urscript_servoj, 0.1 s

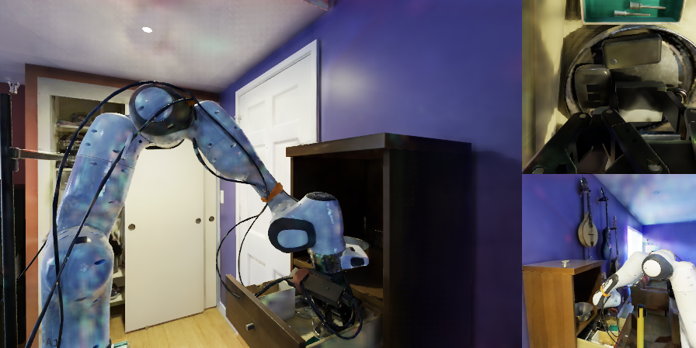R joints 12 15 -26 -129 28 152 -51, 568 -138 126, 22 6 -97, -26 97 0, 46. Camera 97 -627 513, 45 89 0, 89 -45 1
servoj([0.2013, 0.2657, -0.4498, -2.2600, 0.4875, 2.6596, -0.8844])
rq_move(119)

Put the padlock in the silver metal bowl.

servoj([0.2366, 0.1317, -0.5004, -2.3217, 0.3624, 2.6198, -0.8003])
rq_move(236)
